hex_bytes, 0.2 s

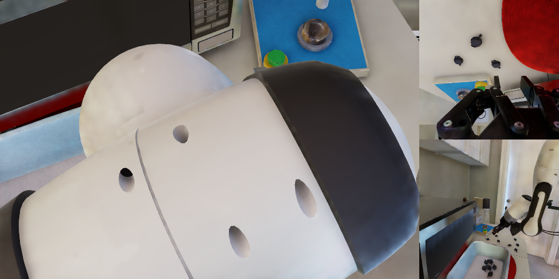R 36 848 481, 8 81 58, -99 3 10, 37. Camera 954, 0 88 47, 100 0 0

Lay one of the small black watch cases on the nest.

7D06DB8E38987D08B2922
